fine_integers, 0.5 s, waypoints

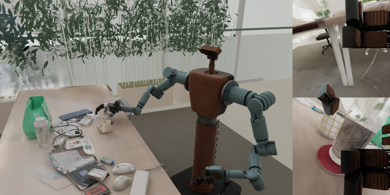R 524 -591 81, 57 66 -49, -68 72 16, 113, tips -76 -53 120, -110 -181 110, -86 -193 106, -14 -82 62, 5 -92 53. L 364 363 -104, 82 33 -47, 33 -94 -9, 147, tips -81 47 121, -118 210 87, -92 222 82, -12 82 61, 8 92 53. Base. Camera 1380 1142 927, -55 -76 -34, -81 59 0
52409,-59081,8055,-6981,20293,6232,11262,-7601,-5337,12018,-11046,-18080,10999,-8568,-19285,10618,-1415,-8164,6172,537,-9193,5266,36413,36293,-10375,-24731,-3573,-14587,14671,-8075,4706,12075,-11810,21042,8675,-9228,22212,8199,-1207,8229,6085,835,9176,5279,0,0,0

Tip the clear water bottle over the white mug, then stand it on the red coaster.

48149,-62299,9967,-6825,20231,6286,11584,-7601,-5337,12018,-11046,-18080,10999,-8568,-19285,10618,-1415,-8163,6169,538,-9195,5270,36406,36306,-10357,-24733,-3577,-14590,14671,-8075,4706,12075,-11810,21042,8675,-9228,22212,8199,-1208,8239,6107,835,9177,5283,16,6,47
